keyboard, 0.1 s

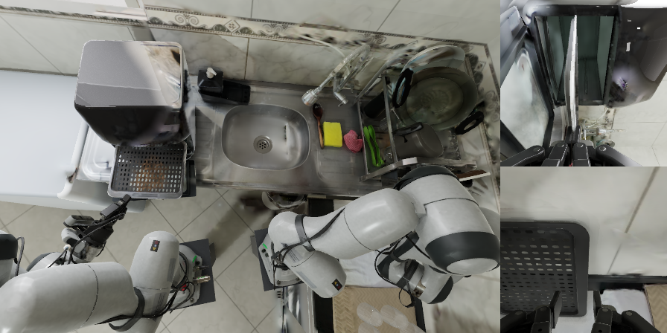R 799 924 -92, 60 80 -3, -4 -1 -100, 40. L -378 868 108, 56 0 83, 1 -100 -1, 4. Camera 1014, 8 96 26, 100 -8 0

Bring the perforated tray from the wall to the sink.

R> x1 L> d2 w3 x3
